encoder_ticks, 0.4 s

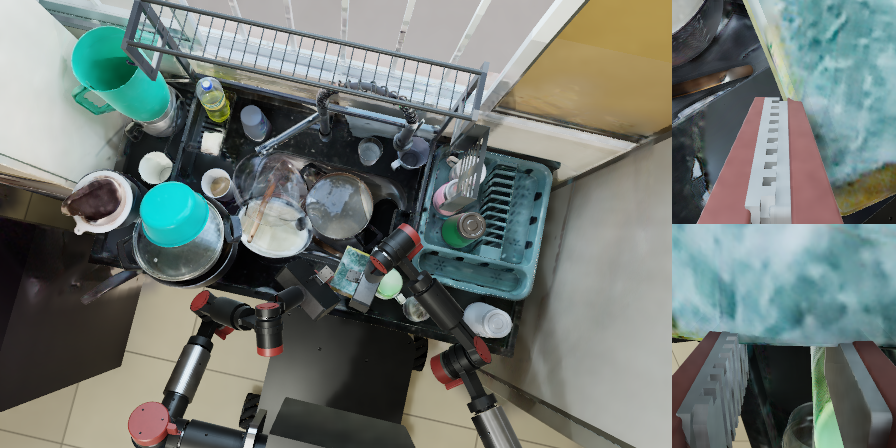R joints -22 122 -137 35 -137 107 -22, 371 15 139, -19 1 -98, 96 -20 -19, 24. L joints 35 91 -40 -113 -43 113 -46, 376 110 140, 32 -35 -88, -55 -82 12, 0. Camera 365 88 1422, 12 3 -99, 22 -97 0
1795,3440,487,2451,494,3262,1800,24,2441,3086,1589,768,1557,3332,1529,0

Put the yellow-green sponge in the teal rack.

1802,3379,499,2536,520,3321,1819,23,2374,3150,1590,855,1535,3325,1535,0
